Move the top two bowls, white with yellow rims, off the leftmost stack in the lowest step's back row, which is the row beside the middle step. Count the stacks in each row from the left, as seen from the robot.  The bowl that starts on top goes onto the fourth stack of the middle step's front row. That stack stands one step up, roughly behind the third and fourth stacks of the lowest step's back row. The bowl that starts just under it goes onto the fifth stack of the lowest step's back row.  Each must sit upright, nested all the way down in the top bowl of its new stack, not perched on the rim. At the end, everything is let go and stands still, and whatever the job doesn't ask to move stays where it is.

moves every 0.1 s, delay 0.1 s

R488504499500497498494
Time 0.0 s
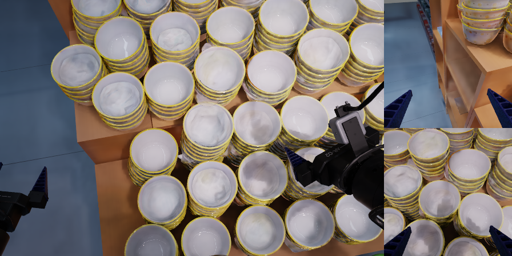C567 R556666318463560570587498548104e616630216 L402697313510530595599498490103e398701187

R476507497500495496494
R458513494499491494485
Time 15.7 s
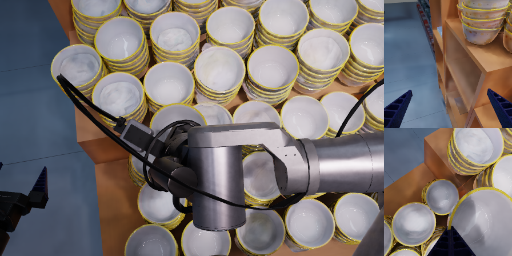C567 R488669312465584541547478586003e573609279 L402697313510530595599498490103e398701187

R563504510
R563505509499502498498
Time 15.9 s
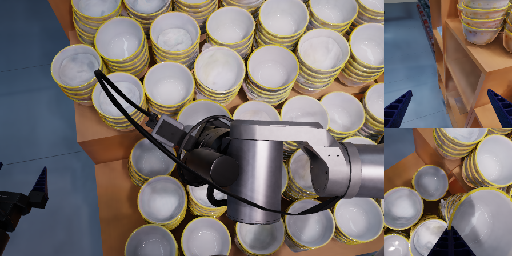C567 R501669314466584542547477585003e584611275 L402697313510530595599498490103e398701187

R563505510499502497498
R562505512
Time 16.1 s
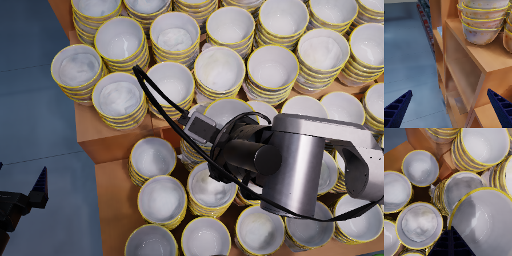C567 R514670316468585542547476585003e594615269 L402697313510530595599498490103e398701187

R562506514500502499498
R562507516500502498498
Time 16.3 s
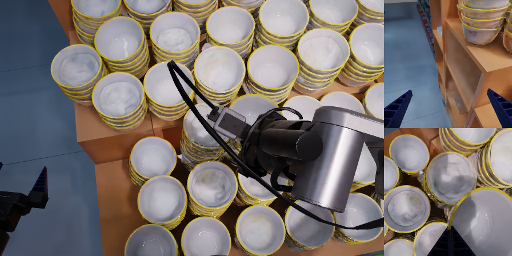C567 R527670319470585542547475584003e602618263 L402697313510530595599498490103e398701187

R561508517
R560508519499502499498
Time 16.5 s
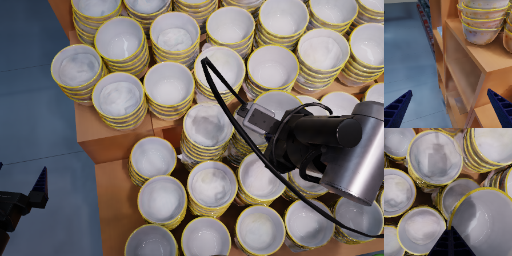C567 R540671321471586543547473584003e608622256 L402697313510530595599498490103e398701187

R561508520499503499498
R561508520499503499498
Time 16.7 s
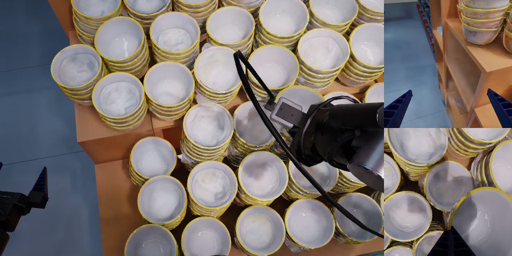C567 R552673325472586543547473584003e612625251 L402697313510530595599498490103e398701187

R561508520500503499498
R558511520500503499498
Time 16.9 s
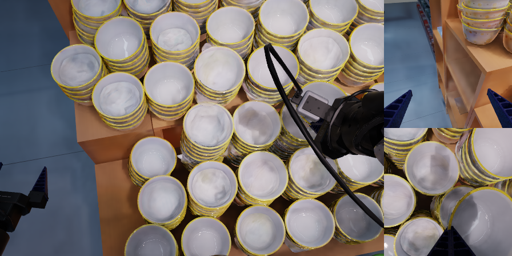C567 R565674329474586543547472584003e614627247 L402697313510530595599498490103e398701187

R555513520500502499498
R540522518
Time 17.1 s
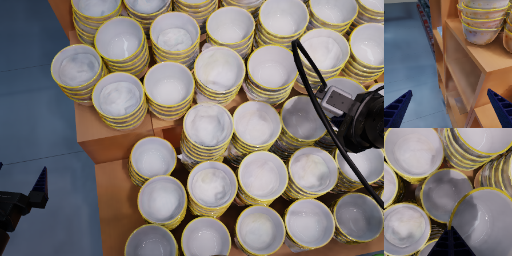C567 R576676333475586544547471583003e615628245 L402697313510530595599498490103e398701187

R526529515
R513535511
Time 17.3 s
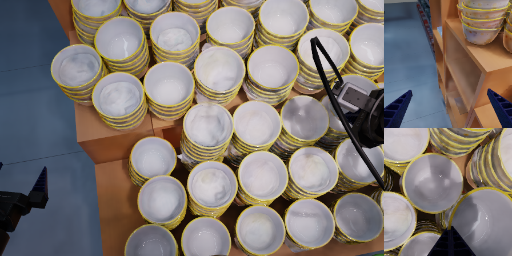C567 R584681336476586544548471583003e616629244 L402697313510530595599498490103e398701187

R506537510
R501531507
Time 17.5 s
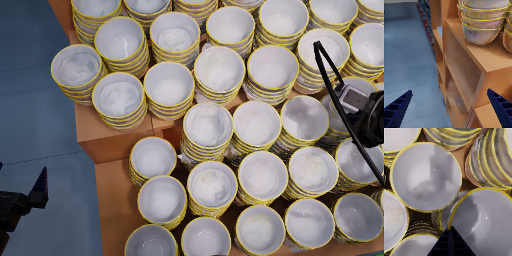C567 R586688339476586545548471582003e616629245 L402697313510530595599498490103e398701187

R500524504
R500512502
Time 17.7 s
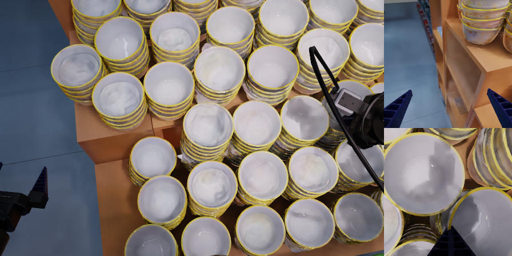C567 R587693340476586544549471582003e615629246 L402697313510530595599498490103e398701187

R500505500
hold
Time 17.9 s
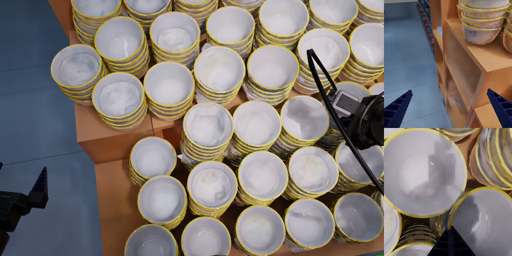C567 R587695340476587544548471583003e615629246 L402697313510530595599498490103e398701187

hold
R499506500
R500511500
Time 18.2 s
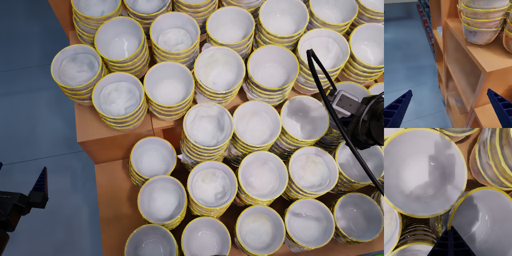C567 R587695340476586544548471583003e615629246 L402697313510530595599498490103e398701187

R501515499
R501516499
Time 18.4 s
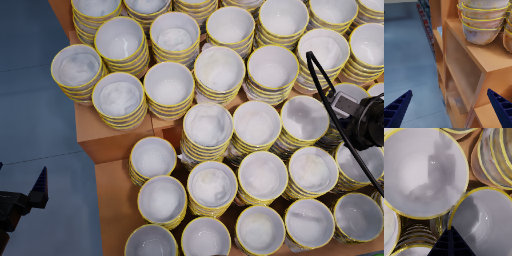C567 R587698340476586544549471583003e615630246 L402697313510530595599498490103e398701187

R500513499
R499510499
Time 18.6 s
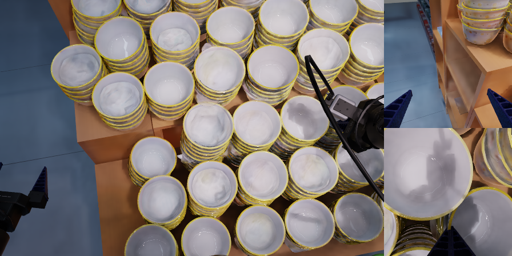C567 R587701340476586544549471583003e615630246 L402697313510530595599498490103e398701187

R499507500
R499505499
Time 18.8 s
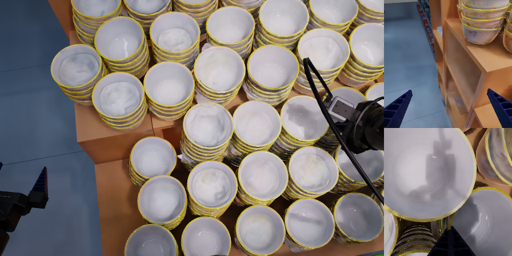C567 R587702340476586544549471583003e615630246 L402697313510530595599498490103e398701187

R500503499
hold
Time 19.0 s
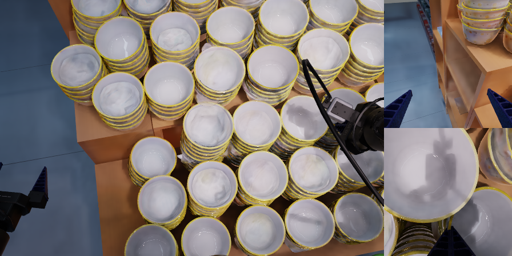C567 R587703340476587544548471583003e615630247 L402697313510530595599498490103e398701187

hold
hold
